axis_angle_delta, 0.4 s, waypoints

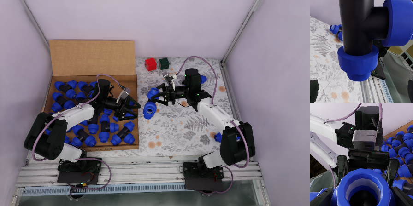R 263 -26 284, -12 98 -13, 86 4 -51, 56. L 217 46 212, -18 -98 -11, -83 9 55, 93. Camera -182 3 989, 50 -5 -87, 3 -100 7

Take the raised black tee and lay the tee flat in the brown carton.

right position: -0.1 0.0 0.0; rotation: -0.52 0.24 -0.82 0.1; gripper: 4.0
left position: -0.5 -5.7 -0.6; rotation: 0.42 -0.56 0.71 0.7; gripper: 9.3
